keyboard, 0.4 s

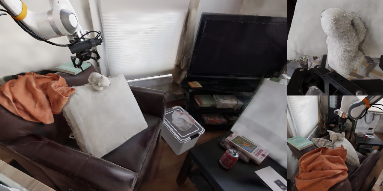R -307 284 724, 17 97 18, -81 24 -54, 89. Camera 762, 2 54 84, 100 -4 0

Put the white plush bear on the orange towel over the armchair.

-
